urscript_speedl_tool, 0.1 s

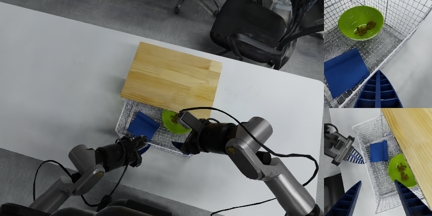R 66 821 159, -54 81 23, 55 14 82, 70. L -61 959 139, 65 70 31, 47 -4 -88, 0. Camera 1054, 0 95 30, 100 0 0

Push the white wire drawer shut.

speedl(in_tool([-0.150, 0.062, -0.193, 0.02, 0.02, -0.03]), a=5) # right
rq_move(38) # right
speedl(in_tool([0.091, -0.115, 0.085, 0.25, 0.07, -0.32]), a=5) # left
rq_move(255) # left
